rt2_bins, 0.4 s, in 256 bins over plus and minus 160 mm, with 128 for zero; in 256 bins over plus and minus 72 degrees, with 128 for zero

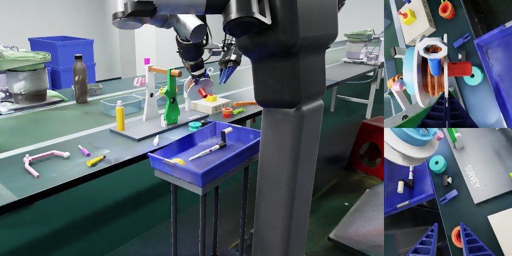R 360 -189 157, -7 67 -74, 91 -25 -32, 30. L 313 28 194, 30 -56 -77, -82 27 -51, 4. Camera -569 1004 473, 64 -69 -33, -73 -68 1

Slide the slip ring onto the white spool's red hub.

0 123 110 88 132 107 140 181 128 128 128 128 128 128 255
